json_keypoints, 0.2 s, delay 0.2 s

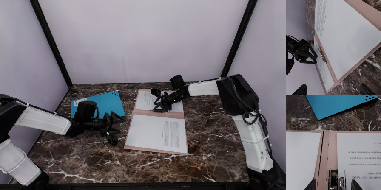R 438 -59 50, 10 80 -60, 99 -13 -1, 49. L 274 126 79, 30 -83 -48, -20 44 -88, 72. Camera -185 2 657, 77 1 -64, 0 -100 -2
{"right": {"points": [426.3, -154.4, 122.2, 403.9, -54.5, 50.8, 472.1, -63.4, 50.1]}, "left": {"points": [238.1, 224.9, 136.4, 264.7, 145.8, 38.7, 282.7, 105.6, 119.5]}}

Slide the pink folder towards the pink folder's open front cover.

{"right": {"points": [427.8, -158.3, 96.9, 405.3, -57.9, 25.9, 474.5, -66.9, 25.7]}, "left": {"points": [238.0, 224.9, 136.4, 264.8, 145.6, 39.2, 282.5, 105.8, 119.0]}}
